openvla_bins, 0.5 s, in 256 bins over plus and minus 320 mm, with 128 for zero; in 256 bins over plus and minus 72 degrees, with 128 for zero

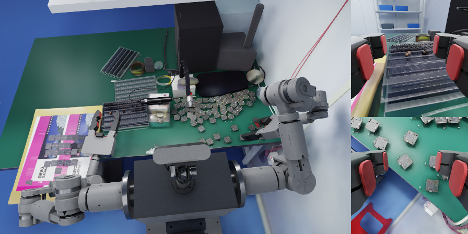R 459 82 1294, -28 19 94, 71 -62 34, 106. L -435 -19 1382, 8 -85 52, 100 8 -2, 106. Camera 1284, -2 -50 -87

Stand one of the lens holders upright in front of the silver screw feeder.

128 128 128 128 128 128 254 128 129 130 128 128 128 255
